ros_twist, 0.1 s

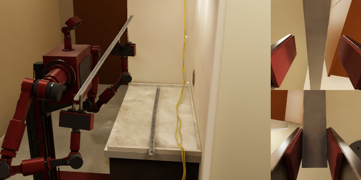R 147 -361 284, 5 27 96, -99 17 0, 23. L 267 332 469, -1 -6 100, 98 -17 0, 48. Camera 559 -1715 829, -10 93 -34, 99 10 0

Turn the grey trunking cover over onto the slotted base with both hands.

right_twist: {linear: {x: 0.007, y: 0.002, z: -0.001}, angular: {x: 0.02, y: 0.01, z: -0.01}}
right_gripper: {position: 0.000}
left_twist: {linear: {x: 0.001, y: 0.001, z: 0.012}, angular: {x: 0.00, y: 0.00, z: 0.00}}
left_gripper: {position: 0.007}
